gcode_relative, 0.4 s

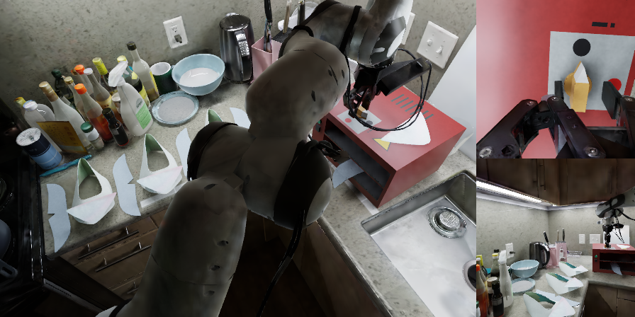R 657 -398 219, 0 0 -100, -60 80 1, 45. Camera -11 -174 862, 60 13 -79, 8 -99 -10

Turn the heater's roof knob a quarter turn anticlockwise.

G91 G1 X-0.7 Y1.2 Z14.9 A-0.3 B-0.5 C-0.3 S44.9
